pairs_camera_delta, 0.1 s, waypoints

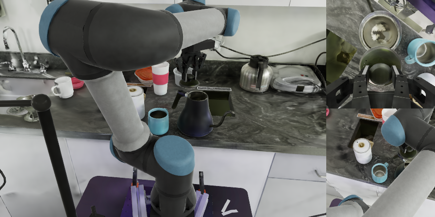R 105 -129 980, 0 84 54, -88 26 -40, 35. Camera 635, 0 -84 -54

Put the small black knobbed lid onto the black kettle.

position x=+15 y=+13 z=-21 rotation rx=+0.2 ry=-0.4 rz=+0.1 grip=-35
